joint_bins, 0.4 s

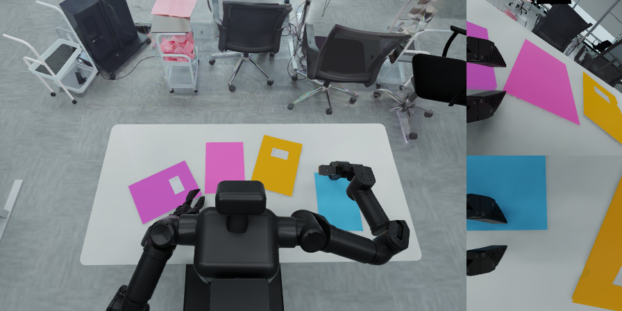R joints 43 -68 -29 -110 16 12 59, 400 -508 33, 35 -2 -94, 94 -3 35, 37. L joints 64 22 9 -142 -36 -1 -16, 259 178 40, 81 -35 -48, -59 -47 -66, 40. Camera -187 22 1353, 45 -1 -89, 1 -100 1

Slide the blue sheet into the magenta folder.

126 126 134 131 127 128 124 85 125 129 125 133 127 127 130 94
